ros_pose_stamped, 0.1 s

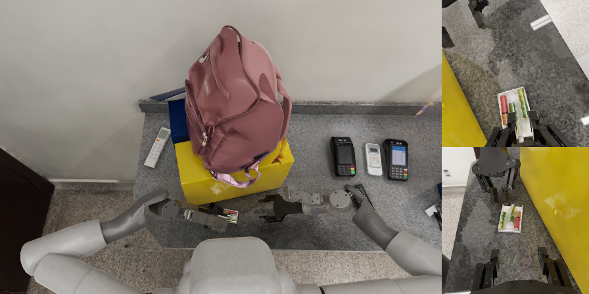R 290 -120 78, 6 89 -45, 100 -7 0, 49. L 269 16 48, 1 -69 -72, -90 30 -30, 16. Camera 36 28 1091, 44 -1 -90, -3 -100 0
right_pose: {position: {x: 0.2895, y: -0.1201, z: 0.0782}, orientation: {x: -0.624, y: -0.580, z: -0.383, w: 0.357}}
right_gripper: {position: 0.0494}
left_pose: {position: {x: 0.2694, y: 0.0158, z: 0.0480}, orientation: {x: 0.498, y: -0.782, z: 0.318, w: 0.198}}
left_gripper: {position: 0.0164}

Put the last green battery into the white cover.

right_pose: {position: {x: 0.2895, y: -0.1202, z: 0.0781}, orientation: {x: -0.624, y: -0.579, z: -0.383, w: 0.358}}
right_gripper: {position: 0.0496}
left_pose: {position: {x: 0.2501, y: 0.0377, z: 0.0534}, orientation: {x: 0.509, y: -0.770, z: 0.282, w: 0.260}}
left_gripper: {position: 0.0195}
